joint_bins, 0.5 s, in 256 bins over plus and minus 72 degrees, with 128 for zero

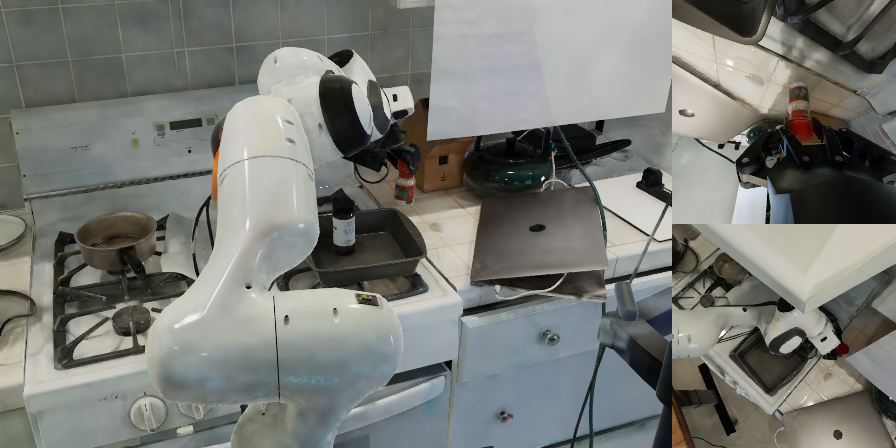R joints 6 57 -27 -66 -5 148 47, 858 -218 117, 41 -44 -80, 72 69 -1, 42. Camera -571 -57 748, 88 -1 -48, -1 -100 0

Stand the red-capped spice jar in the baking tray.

128 128 128 128 128 127 128 4
